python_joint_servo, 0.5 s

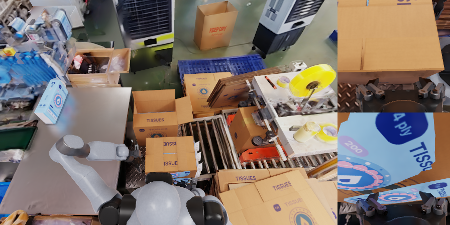R joints -90 57 4 116 61 -25 17, 287 -70 145, 53 43 -73, 4 -87 -48, 90. L joints 122 46 -48 -113 -63 8 15, 352 152 267, 2 -41 -91, -100 -6 0, 90. Camera -114 -41 1619, 57 2 -82, 2 -100 -1
right.servo_j([-1.579, 0.999, 0.078, 2.029, 1.061, -0.440, 0.304])
right.gripper.move(0.090)
left.servo_j([2.136, 0.806, -0.834, -1.980, -1.107, 0.133, 0.269])
left.gripper.move(0.090)

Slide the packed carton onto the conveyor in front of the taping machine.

right.servo_j([-1.520, 0.952, 0.072, 2.013, 1.113, -0.418, 0.305])
left.servo_j([2.164, 0.839, -0.881, -1.949, -1.148, 0.133, 0.283])
